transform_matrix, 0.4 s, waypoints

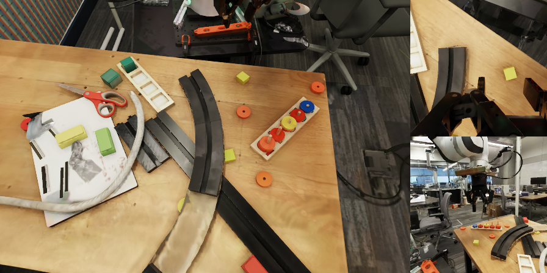R 354 32 197, -15 -13 -98, -38 92 -6, 46. Camera 805 -63 535, -45 3 -89, 5 100 0
matrix: -0.913 -0.377 -0.153 0.354 -0.360 0.924 -0.128 0.032 0.190 -0.062 -0.980 0.197; gripper: 0.046

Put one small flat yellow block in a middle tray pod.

matrix: -0.757 -0.653 -0.003 0.356 -0.653 0.757 -0.001 0.071 0.003 0.001 -1.000 0.055
